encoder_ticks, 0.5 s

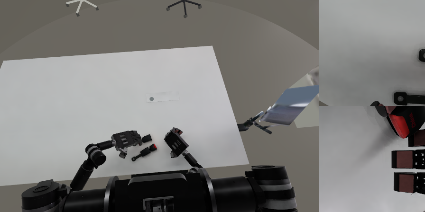R joints 98 -88 -137 -63 -147 23 119, 387 -143 29, 22 61 -76, 97 -20 12, 37, tips -27 91 161, -18 146 173, -39 147 131, -36 166 105. L joints 66 70 122 101 123 63 32, 319 234 109, -63 -48 -61, -73 10 67, 117, tips -34 -92 163, 50 -217 211, 52 -241 183, 47 -261 153. Camera 50 -15 1438, 42 -2 -91, -8 -100 -2
3160,1045,489,1335,370,2310,3403,37,-27,91,161,-18,146,173,-39,147,131,-36,166,105,2794,2841,3442,3193,3446,2761,2417,117,-34,-92,163,50,-217,211,52,-241,183,47,-261,153

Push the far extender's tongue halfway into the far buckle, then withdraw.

3146,1049,484,1331,398,2328,3377,68,-27,91,161,-19,160,186,-23,182,161,-21,201,132,2787,2810,3405,3274,3429,2823,2370,117,-34,-92,163,50,-217,211,52,-241,183,47,-262,153
